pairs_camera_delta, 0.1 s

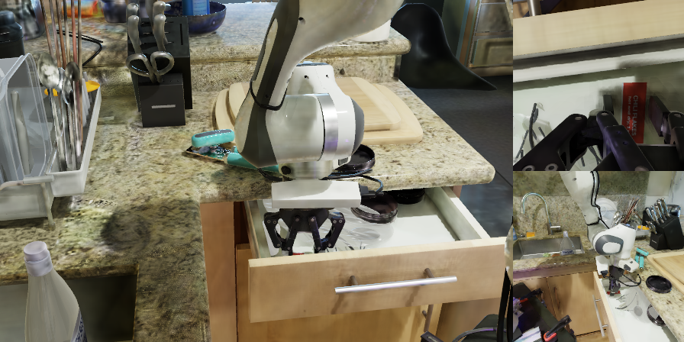R 81 160 964, 1 94 34, -100 0 1, 37. Camera 502, 0 -87 -49

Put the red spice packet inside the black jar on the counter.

position x=-3 y=+3 z=+13 rotation rx=+1.0 ry=-0.4 rz=+0.0 grip=-1
